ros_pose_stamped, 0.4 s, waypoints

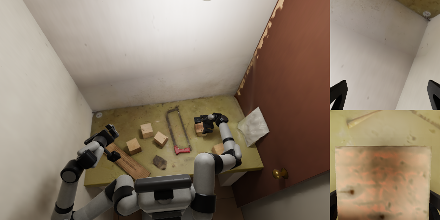R 491 -314 64, -1 34 -94, 100 0 -1, 89. L 278 244 533, 79 0 -61, -31 86 -40, 89. Camera -138 -10 1304, 55 -3 -84, -10 -99 -3
right_pose: {position: {x: 0.4911, y: -0.3139, z: 0.0641}, orientation: {x: -0.698, y: -0.695, z: -0.119, w: 0.127}}
right_gripper: {position: 0.0892}
left_pose: {position: {x: 0.2783, y: 0.2445, z: 0.5329}, orientation: {x: -0.237, y: 0.866, z: -0.116, w: 0.426}}
left_gripper: {position: 0.0890}

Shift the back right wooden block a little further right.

right_pose: {position: {x: 0.4925, y: -0.3065, z: 0.0579}, orientation: {x: -0.692, y: -0.700, z: -0.119, w: 0.130}}
right_gripper: {position: 0.0616}
